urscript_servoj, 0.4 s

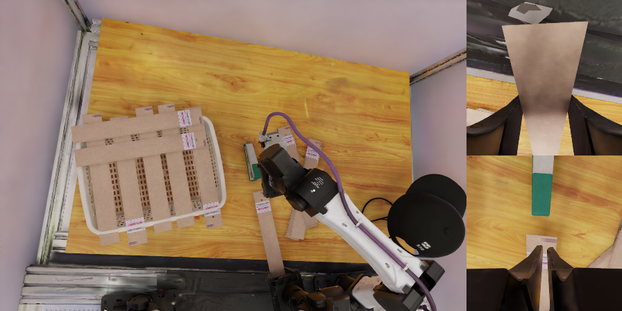R joints 40 117 99 -59 5 27, 319 -38 96, 23 8 -97, 22 -97 -2, 4. L joints -85 119 89 -60 4 85, 56 -80 43, -8 -2 -100, -17 98 0, 42. Camera 302 198 827, 13 -19 -97, -2 -98 19
servoj([0.6990, 2.0396, 1.7258, -1.0273, 0.0858, 0.4708]) # right
rq_move(242) # right
servoj([-1.4836, 2.0703, 1.5469, -1.0418, 0.0748, 1.4856]) # left
rq_move(128) # left

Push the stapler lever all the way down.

servoj([0.7213, 2.0356, 1.6979, -1.0012, 0.1175, 0.5016]) # right
servoj([-1.4845, 2.0979, 1.5350, -1.0299, 0.0790, 1.4934]) # left
rq_move(255) # left
